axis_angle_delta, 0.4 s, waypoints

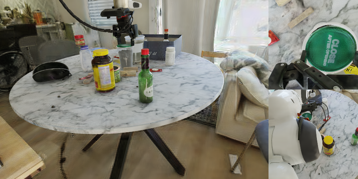R 729 -97 122, 0 0 -100, -4 100 0, 85. Camera 85 -659 280, 70 56 -44, 61 -79 -5

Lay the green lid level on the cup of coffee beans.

position: 0.0 0.0 -0.1; rotation: 0.43 0.54 -0.72 0.7; gripper: 8.8
